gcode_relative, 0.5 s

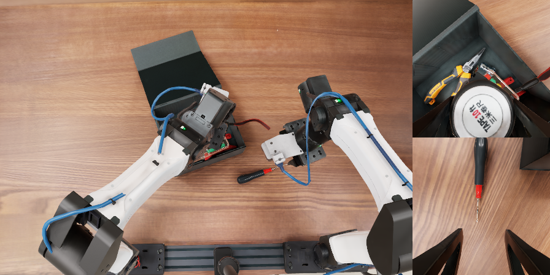R 242 -159 99, -9 23 -97, 93 36 0, 45. L 316 39 115, 46 -17 -87, -37 -93 -2, 57. Camera 30 57 935, 29 -2 -96, -2 -100 1

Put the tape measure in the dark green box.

T1 G91 G1 X-18.6 Y40.5 Z-11.5 A-0.1 B-0.1 C0.1 S44.6
T2 G91 G1 X21.4 Y5.6 Z-3.0 A0.0 B-0.3 C0.2 S15.2
